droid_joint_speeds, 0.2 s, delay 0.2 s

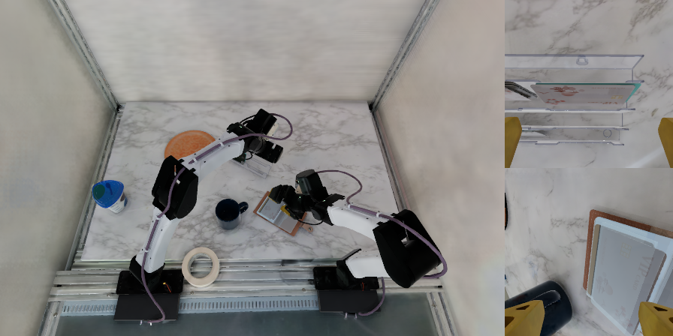R joints 30 77 28 -2 -21 63, 246 -100 61, 34 59 -73, -33 -65 -68, 63. L joints -41 129 113 -42 -5 -8, 434 -57 119, 45 -28 -85, -53 -85 1, 93. Camera -160 16 970, 51 -3 -86, -2 -100 2

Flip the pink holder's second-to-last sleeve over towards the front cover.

[-0.01, 0.06, 0.00, 0.06, -0.01, 0.00, 0.31, 0.00, 0.00, 0.00, 0.00, 0.00, 0.00, 0.00]
